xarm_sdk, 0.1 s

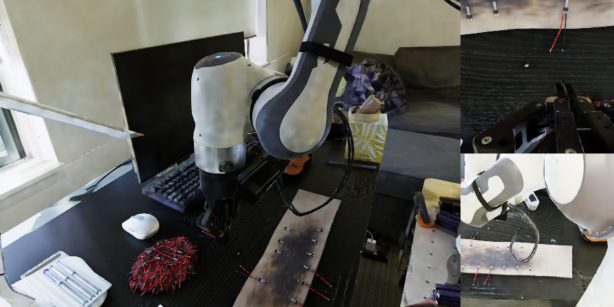R 453 212 74, 4 0 -100, -4 100 0, 4. Camera 158 611 497, 50 -75 -44, -84 -54 -5
arm.set_servo_cartesian([453.4, 211.6, 73.9, 179.8, 2.2, -177.9])
arm.set_gripper_position(43)

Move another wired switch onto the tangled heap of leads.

arm.set_servo_cartesian([492.8, 232.1, 66.2, 179.8, 2.2, -174.5])
arm.set_gripper_position(0)
